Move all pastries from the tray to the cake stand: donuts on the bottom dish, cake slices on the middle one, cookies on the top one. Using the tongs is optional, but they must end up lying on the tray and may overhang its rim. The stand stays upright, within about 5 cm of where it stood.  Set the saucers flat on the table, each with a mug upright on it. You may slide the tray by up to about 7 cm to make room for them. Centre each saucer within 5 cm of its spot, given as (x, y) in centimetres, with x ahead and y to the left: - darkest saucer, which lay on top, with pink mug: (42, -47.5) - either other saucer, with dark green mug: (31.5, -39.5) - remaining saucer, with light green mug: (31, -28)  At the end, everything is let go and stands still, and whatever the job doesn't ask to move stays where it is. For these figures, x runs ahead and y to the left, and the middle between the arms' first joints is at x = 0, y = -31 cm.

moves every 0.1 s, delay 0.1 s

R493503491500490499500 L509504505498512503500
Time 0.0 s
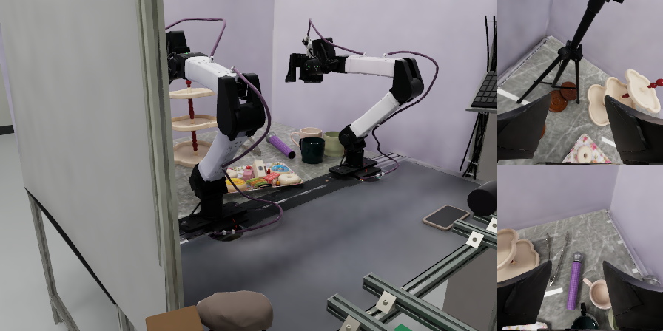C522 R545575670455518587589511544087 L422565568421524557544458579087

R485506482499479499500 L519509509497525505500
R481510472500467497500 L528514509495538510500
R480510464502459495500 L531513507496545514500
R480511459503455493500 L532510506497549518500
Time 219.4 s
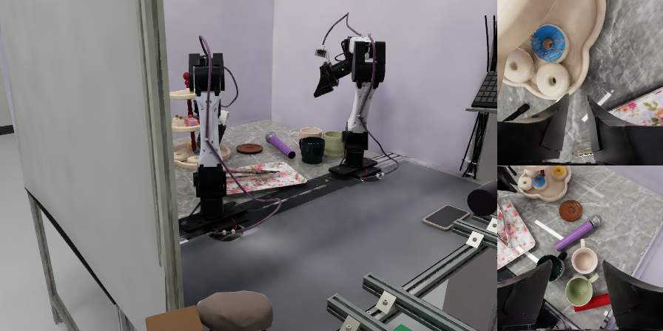C522 R564586661414546524527502596087 L460632614501576565596518479027

L444495436500506502500
L446500429497506501500
L453506425493504501500
L459510422490503499500
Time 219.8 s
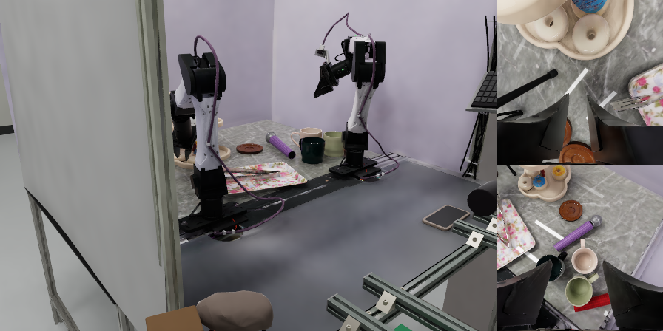C522 R564586661414546524527502596087 L441629599498575567596520480027

L474515427487501499500
L486519433485500499500
L499520447486500499500
L504519456487500498500
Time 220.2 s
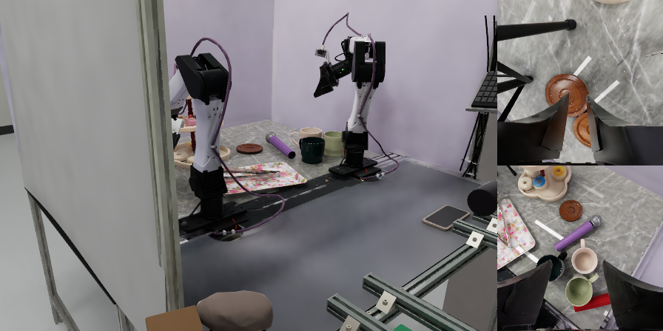C522 R564586661414546524527502596087 L426630579494580560596521482027

L504514469491499499500
L504510477494499499500
L505508483496499499500
L505506486497499499500
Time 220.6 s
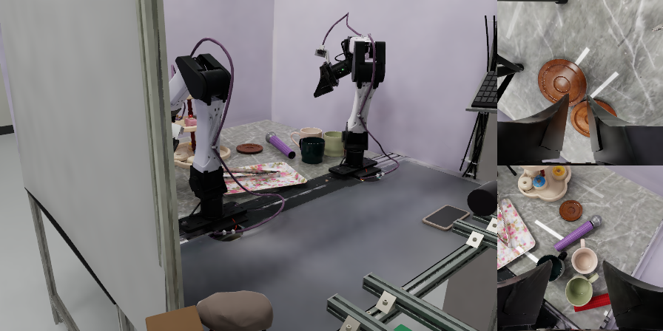C522 R564586661414546524527502596087 L426633572495585553596519479027

L504505487497498499500
L504505487497498499500
L504505488497498499500
L503504492
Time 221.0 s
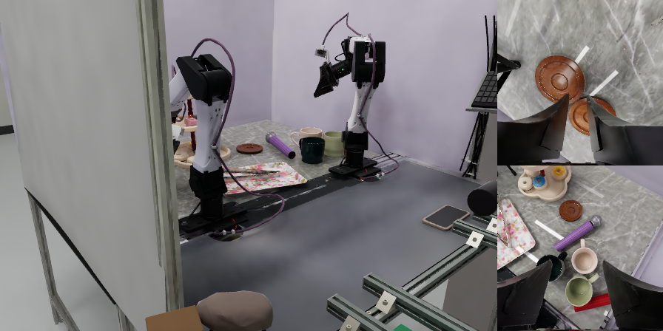C522 R564586661414546524527502596087 L427633570495586552596519479027

L502502496
hold
hold
hold
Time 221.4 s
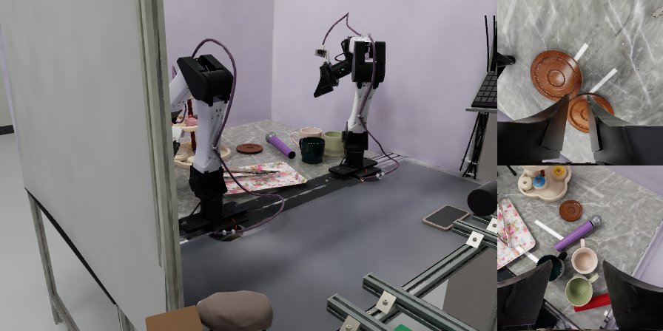C522 R564586661414546524527502596087 L427634568495586550596518480027

hold
L497509508501500500500
L495518515502500501500
L496525515501500500500
L498530513
L499525511
L499519512
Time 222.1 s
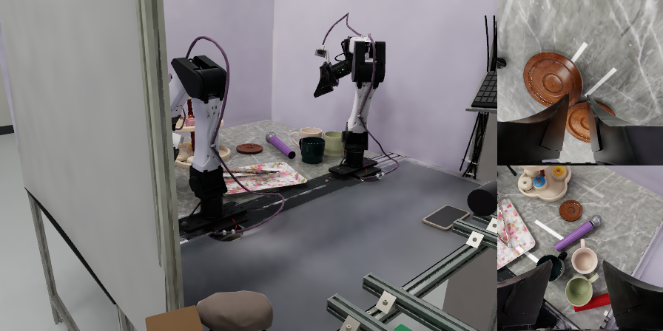C522 R564586661414546524527502596087 L427640569495587549596517480027

L498512511
L498507511
L499504509
L501504508
